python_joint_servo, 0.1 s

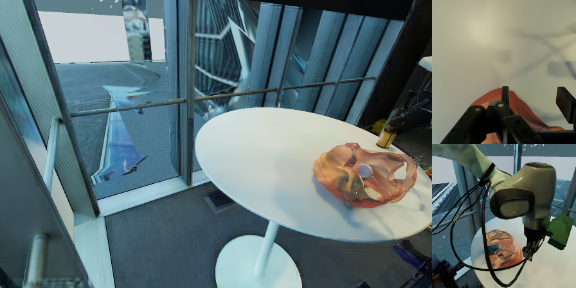R joints -19 5 -12 -132 5 143 -135, 474 -277 193, 13 -1 -99, -97 -19 -13, 57. Camera 226 562 449, 76 -41 -51, -44 -89 6
arm.servo_j([-0.333, 0.082, -0.215, -2.305, 0.089, 2.499, -2.360])
arm.gripper.move(0.057)

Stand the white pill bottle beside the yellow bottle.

arm.servo_j([-0.299, -0.054, -0.186, -2.470, 0.022, 2.579, -2.233])
